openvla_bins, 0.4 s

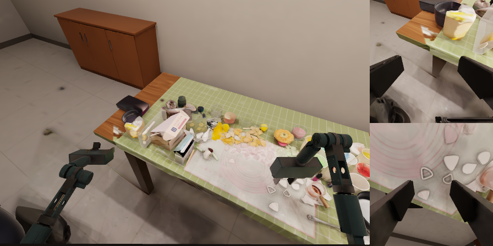R 421 249 756, 0 69 72, 100 0 0, 53. L -403 135 878, 0 -10 99, 100 1 0, 80. Base. Camera 824, 0 -69 -73

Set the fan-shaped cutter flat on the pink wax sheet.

126 132 137 130 126 127 150 128 128 128 128 128 128 252 128 128 128
